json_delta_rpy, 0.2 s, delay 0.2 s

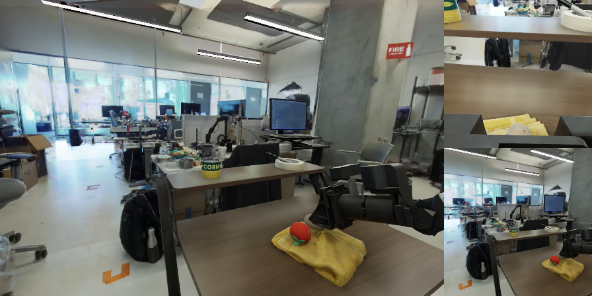R 711 21 54, 93 12 -34, 13 -99 0, 25. Camera 361 471 342, 90 -40 -18, -40 -92 3

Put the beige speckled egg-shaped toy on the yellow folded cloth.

{"arm": {"position": {"x": 0.7, "y": 0.7, "z": -2.9}, "grip": 0.20}}
